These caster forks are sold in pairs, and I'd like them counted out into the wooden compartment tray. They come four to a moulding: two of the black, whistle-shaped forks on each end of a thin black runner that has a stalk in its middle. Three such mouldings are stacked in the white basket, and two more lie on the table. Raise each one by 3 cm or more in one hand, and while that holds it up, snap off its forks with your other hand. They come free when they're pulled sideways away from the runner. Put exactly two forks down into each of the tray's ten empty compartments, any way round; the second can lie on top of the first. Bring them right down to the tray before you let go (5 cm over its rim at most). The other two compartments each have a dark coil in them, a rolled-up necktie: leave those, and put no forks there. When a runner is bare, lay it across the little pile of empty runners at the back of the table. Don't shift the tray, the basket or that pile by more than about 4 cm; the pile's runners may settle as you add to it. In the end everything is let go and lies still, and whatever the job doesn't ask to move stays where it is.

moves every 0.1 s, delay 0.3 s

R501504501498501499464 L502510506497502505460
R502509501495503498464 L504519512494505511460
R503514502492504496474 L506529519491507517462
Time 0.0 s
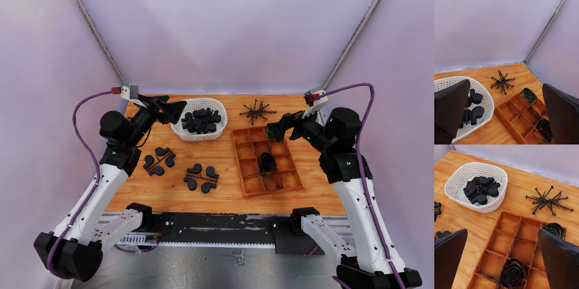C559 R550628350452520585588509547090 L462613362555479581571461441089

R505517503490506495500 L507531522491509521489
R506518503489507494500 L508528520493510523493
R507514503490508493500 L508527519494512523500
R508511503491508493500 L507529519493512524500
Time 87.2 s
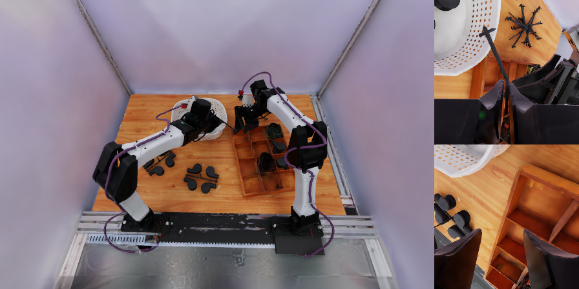C559 R522686377444582512579548538053 L499669381535554577564427522003

R500495502 L499498499
R499496502 L499498499
R499497501 L499498499
L499498499
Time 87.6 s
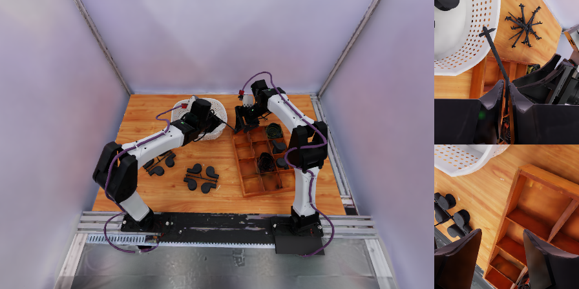C559 R523686378444582512579549538053 L499668381535554576564426522003

L499498499
hold
hold
hold
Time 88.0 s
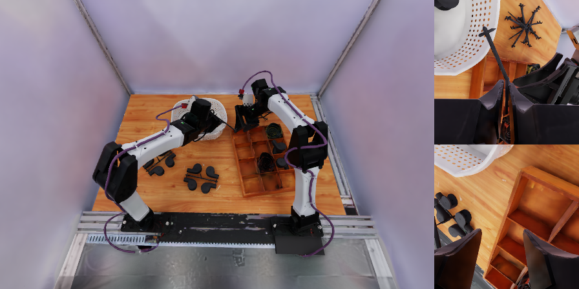C559 R523685378443581512578549539053 L500668381536554576564426522003

L500503500
L500503500
L500503500
L500503500
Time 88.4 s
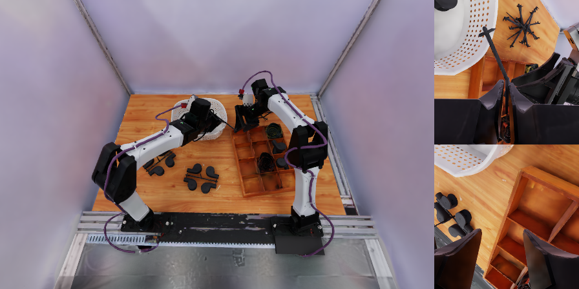C559 R523685378443581512578549539053 L499667381536553577563426522003

L500503500
L500503500
L499503500
L500502500
L500502500
L500502500
L500502500
R500500500500500499492 L500502500
R500500500500500499492 L500502500
R500500500500500499494 L499502500
L500502500
L500502500
L500502500
R500487501 L493511490503503503497
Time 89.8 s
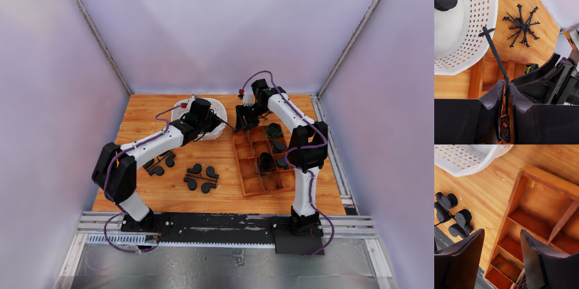C559 R523685378443581512578549539046 L499667381536553577563426522003

R500475500 L487520481506506506497
R494464494501501502500 L483524475508509508497
R488462486500501505500 L485512477512510508497
R488473481498501504500 L494493488514509504497
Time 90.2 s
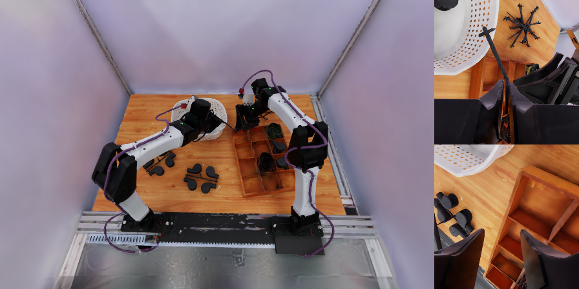C559 R522683378443581513578549539046 L498670379535554576564427522003

R480479475500501508508 L500484497513507501497
R469484469502500512508 L503482503510505500497
R465488467504499514506 L504484503507504499497
R464493476506499513500 L503488501505503500497
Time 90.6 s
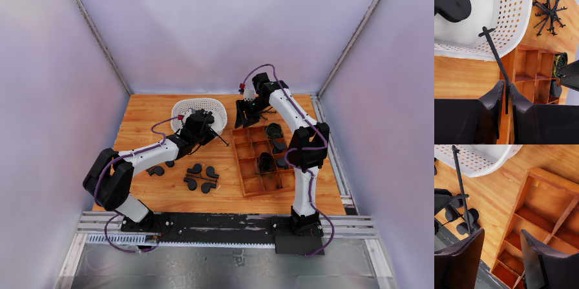C559 R522677378443581513578549538047 L492680371535555576571432516003

R467495488507500512500 L502490500504503500497
R472498493507501510500 L502490500504502500497
R476498494506501508500 L501491500504502500497
R481493495506500507500 L501493500503501500497
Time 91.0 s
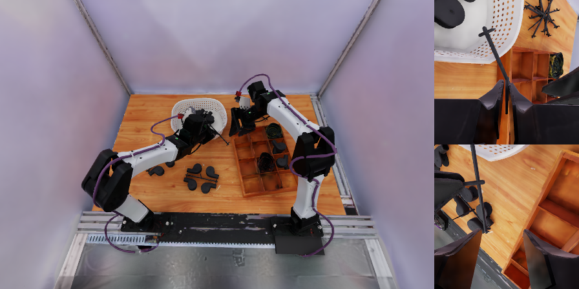C559 R515679368438577511575555537053 L493678372537552577571431512003

R484490496506500507500 L500497500
R486490496506500506500
R487492494505500505500
R487492493505499505500
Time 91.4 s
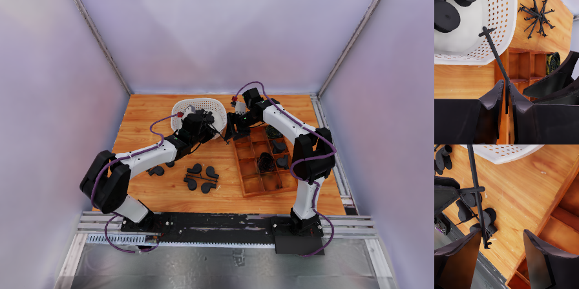C559 R510683366435575512573557537053 L493676372538549579572431508003

R487492493505499504500
R489492494505500504500
R490491495505500504500
R492489496505500504500
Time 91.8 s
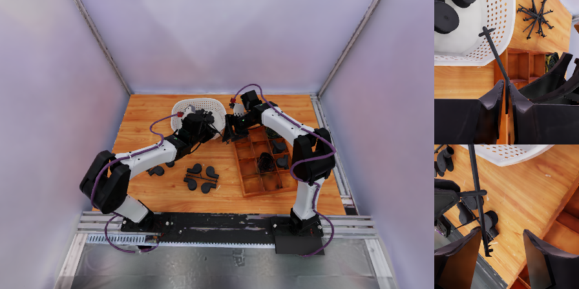C559 R508685365434574513573558537053 L493675373538548579572431508003

R494488498505500503500
R494487498505500503500
R495487497504500503500
R495487497504500503500
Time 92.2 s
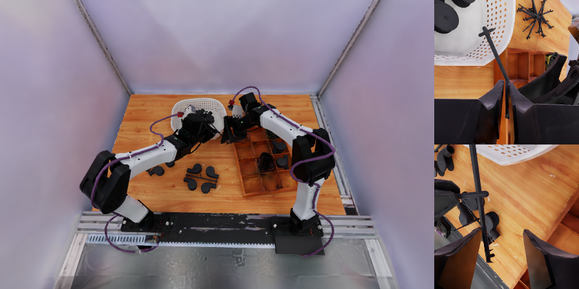C559 R506686364434574513572558537053 L493675373538548579572431508003

R496488498504500503500
R497492499503500502500
R499498500
R499503500
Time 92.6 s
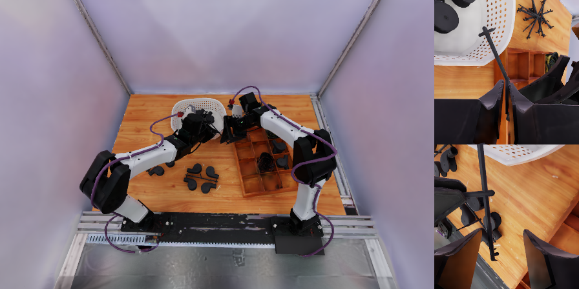C559 R505684364433572515571559538053 L493675372538548579572431508003

R500504499
R500504499
R500504499
R500503499
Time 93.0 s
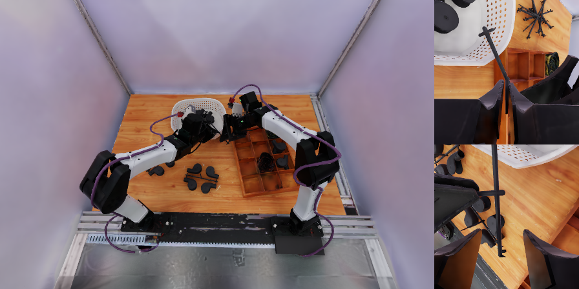C559 R505682364431571517571559540053 L493676372538548579572431508003

R500503500
R500503500
R500503500
R500503500
R500503500
R500503500
R500502500
R500502500
R500502500
R500502500
R500502500
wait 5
R498497499500500500471
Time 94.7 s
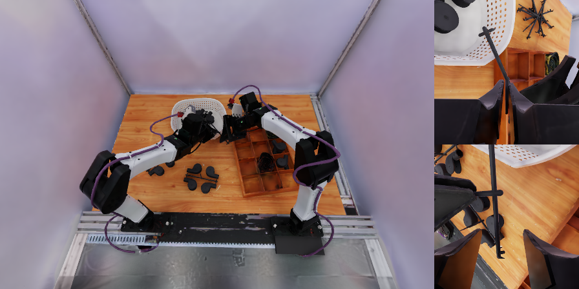C559 R505683364432571516571559539053 L493676372538549579572431508003

R497495497500500500471
R497495498500500500460
R498495499500500500474
R499495500501500500481
R501496502501501500495
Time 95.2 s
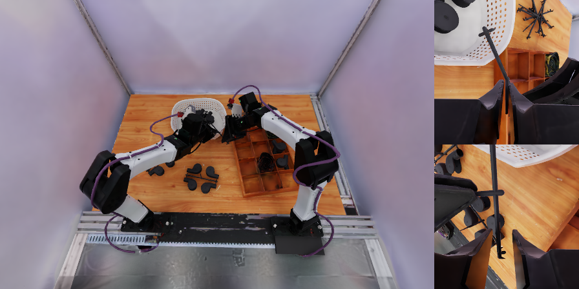C559 R504683363432571516571559539022 L493676372538549579572431508003

R501496502501501500495
R501496502501501500495
R501496502
R501496502
R501496502 L500500500500500500521
R501496502 L500500500500500500521
R501496502 L500500500500500500518
R500496502
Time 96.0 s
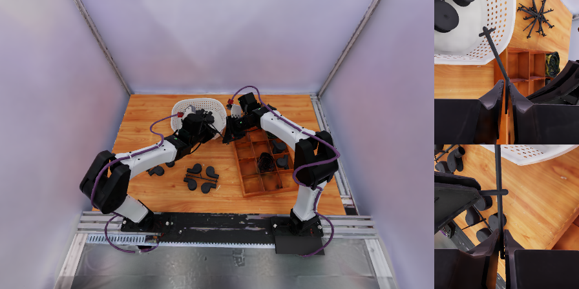C559 R504683362431571515570560539005 L493676372538549578572431508004

R500497501
R500497500
hold
R512498509502500498495 L492492497499500501500
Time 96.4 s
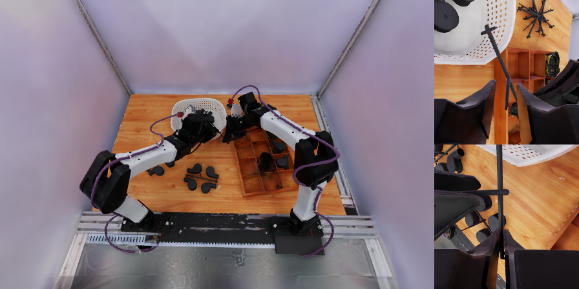C559 R504682363432571516571559539005 L493676372538549578572431508024

R524497518502501496495 L485484494499500502500
R526497520502501496495 L482481493
R534503529503503493495 L482480500498499505500
R541513537504506489495 L479490508495498511500
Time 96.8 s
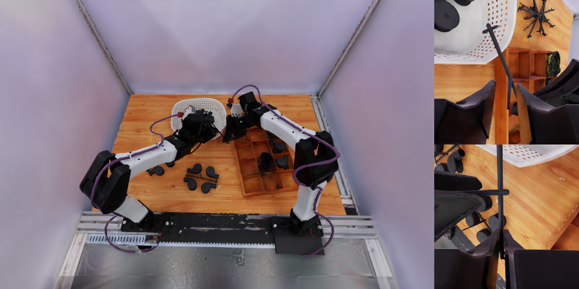C559 R504681363432571516571559539005 L493676372538550578572431509024

R546522539503508486495 L477498516494497516500
R536524527501505487495 L483496517496498514500
R532523523501503487495 L485501518496498515516
R532521525501503487495 L485505519495497516516
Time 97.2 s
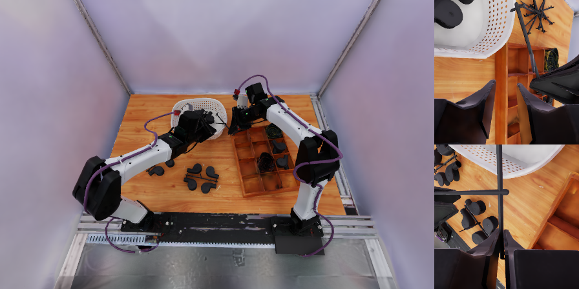C559 R512677372435573523575554539005 L490671370538552576573433510024

R536520532503504486495 L484504523495496517512
R533520527502504488495 L485502521497496515500
R535522527501505487495 L484502521497496515500
R535522527501505486495 L483503521496497516500
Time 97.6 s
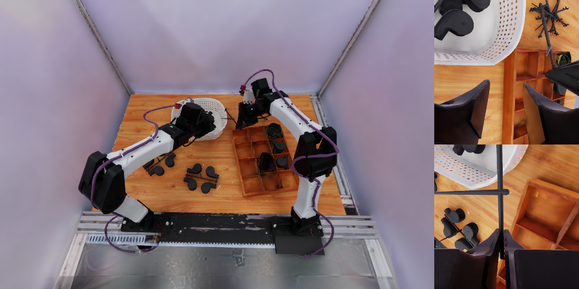C559 R521679380444578529582545536005 L488671374531560573580442513039

R537521532502505485495 L483503525496496517500
R534521526501505487495 L484502522497497515500
R536522526501505487495 L483504520496497516500
R537523527501505486495 L483504520495497516500
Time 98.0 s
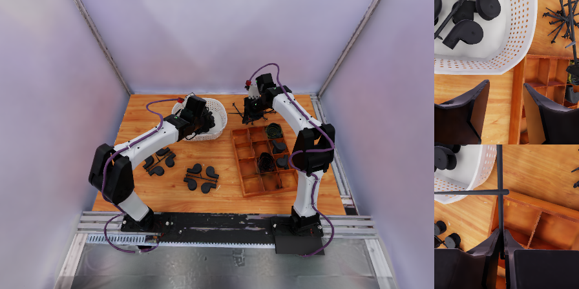C559 R529681389455582536588535533005 L487672379523567571586452517039

R539523532502506485495 L483503524495496517500
R534523527501505487495 L483503521496496515500
R535526525500505486495 L480505518496496516500
R536528526500505486495 L480505518495496517500
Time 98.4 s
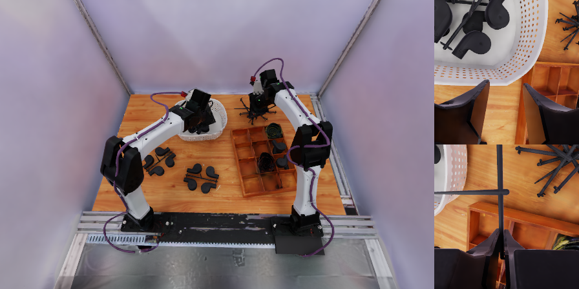C559 R538682398465584542593524528005 L486673384515572568591463520039

R537528529501505486495 L480503522496496518500
R535528525501505487495 L481503520496497516500
R529533517500504489495 L479504515496497516500
R522534511499502491495 L479503512496497515500
